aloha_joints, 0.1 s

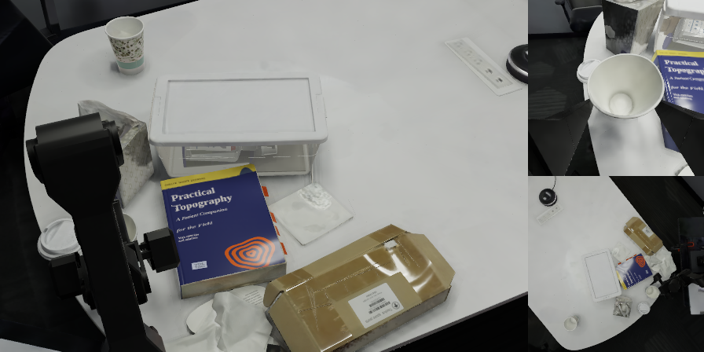R joints 31 121 19 60 0 0, 293 178 89, 63 38 -67, 52 -86 0, 86. Camera -247 -179 922, 67 14 -73, 20 -98 0
[0.548, 2.120, 0.340, 1.041, 0.007, 0.001, 1.00]

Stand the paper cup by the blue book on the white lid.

[0.549, 2.139, 0.357, 1.041, 0.008, -0.003, 1.00]
